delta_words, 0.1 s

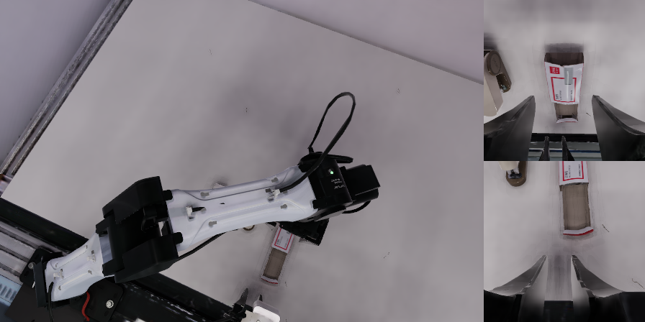R 25 717 -36, 36 39 85, 91 4 -40, 22. L 98 711 94, -1 100 5, 91 3 -40, 53. Camera 759, 1 95 31, 100 -1 0

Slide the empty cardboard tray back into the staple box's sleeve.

R right 20 down 1 away 2 tipaway 1 ccw 1 tipright 4 close 1 L right 2 up 3 away 1 tipright 1 open 1
